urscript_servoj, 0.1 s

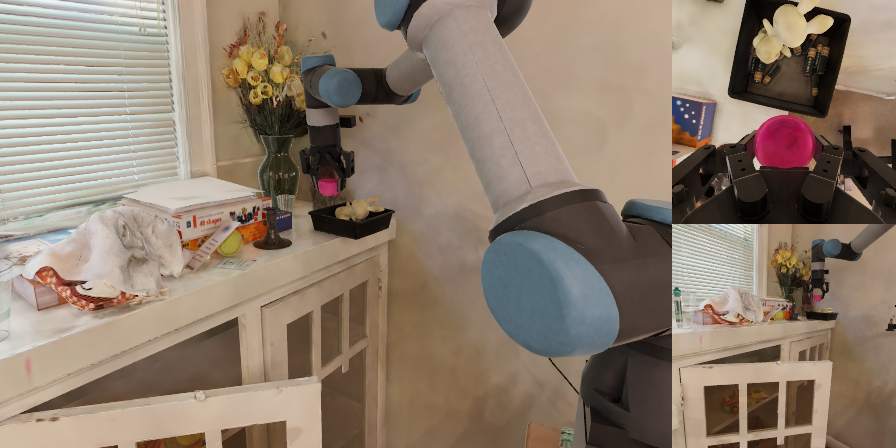R joints -225 -48 66 -116 -97 48, 626 -487 139, -1 -18 -98, -100 6 0, 52. Camera 127 583 359, 40 -88 -26, -91 -41 0
servoj([-3.9322, -0.8311, 1.1567, -2.0173, -1.6997, 0.8356])
rq_move(100)

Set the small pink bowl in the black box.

servoj([-3.9500, -0.8075, 1.1289, -1.9979, -1.7030, 0.8717])
rq_move(219)
